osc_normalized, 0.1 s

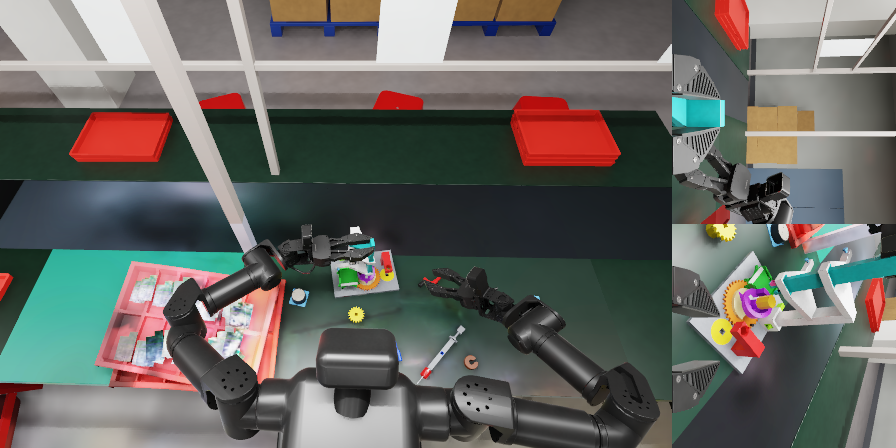R 420 -263 183, 55 65 -53, 76 -64 0, 43. L 463 -51 322, 15 -99 0, -99 -15 -2, 26. Camera -89 12 1319, 53 3 -85, 3 -100 -2

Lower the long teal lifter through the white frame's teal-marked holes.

[0.000, 0.000, 0.000, 0.000, 0.000, 0.000, 0.19, 0.000, 0.000, -0.056, 0.000, 0.000, 0.000, 1.00]
